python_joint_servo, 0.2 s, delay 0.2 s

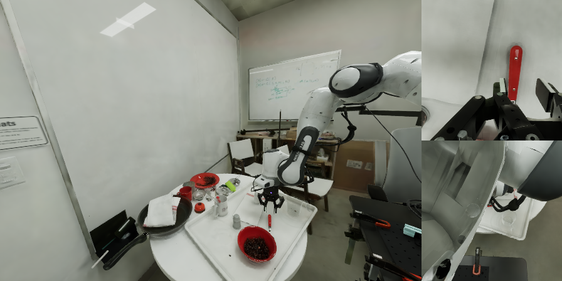R joints -38 53 16 -115 -32 162 -99, 517 -151 68, -2 9 -100, -98 -21 0, 36. Camera 403 562 654, 53 -81 -24, -84 -53 -7
arm.servo_j([-0.665, 0.920, 0.283, -2.004, -0.552, 2.826, -1.721])
arm.gripper.move(0.036)

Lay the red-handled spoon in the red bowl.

arm.servo_j([-0.652, 0.946, 0.271, -1.988, -0.559, 2.837, -1.714])
